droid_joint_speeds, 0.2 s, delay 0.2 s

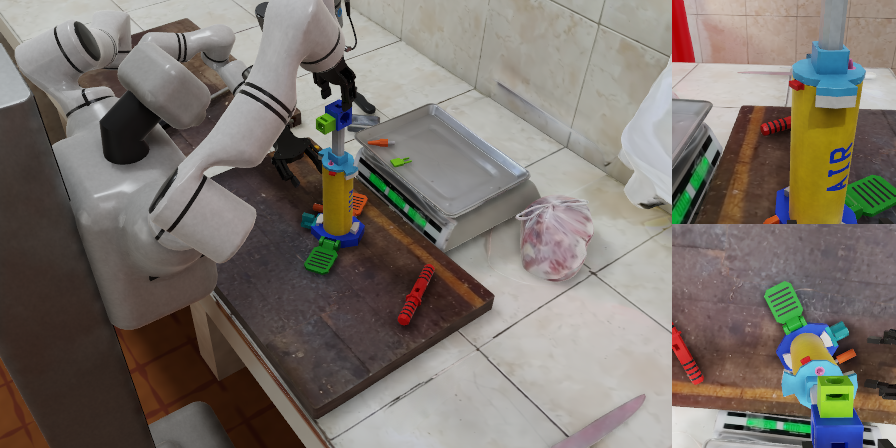R joints 123 76 -136 -37 -74 -108 47, 363 -3 360, 17 2 -99, -14 99 0, 47. L joints -32 -79 118 62 47 70 -84, 358 88 135, 9 -88 -47, -100 -10 0, 61. Camera -221 -833 1010, 42 60 -68, 82 -58 0

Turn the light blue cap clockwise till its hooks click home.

[-0.19, 0.01, -0.01, -0.33, -0.01, 0.19, 0.16, 0.23, -0.02, -0.24, -0.08, 0.00, -0.12, -0.05, 0.06, 0.00]
